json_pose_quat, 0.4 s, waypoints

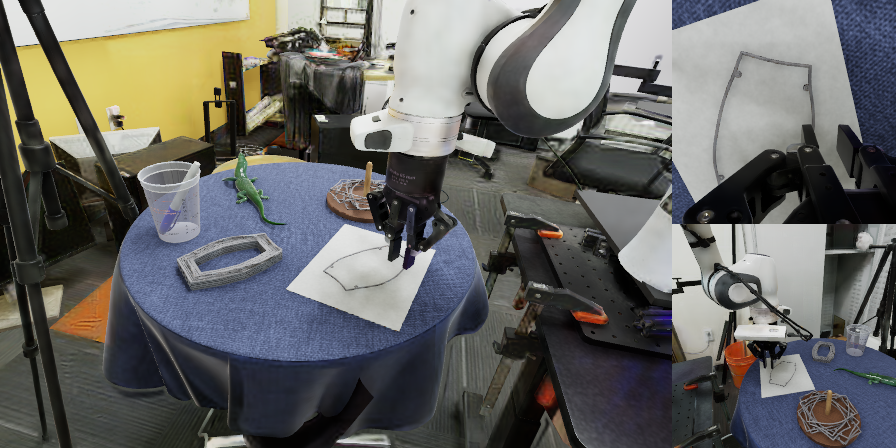R 396 69 44, -1 0 -100, -85 52 1, 23. Camera 413 556 378, 15 -84 -52, -98 -21 6
{"arm": {"position": [0.396, 0.069, 0.044], "rotation": [0.005, 0.490, -0.872, -0.005], "gripper": 0.023}}

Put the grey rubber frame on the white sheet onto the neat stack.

{"arm": {"position": [0.401, 0.068, 0.015], "rotation": [0.001, 0.490, -0.872, -0.002]}}
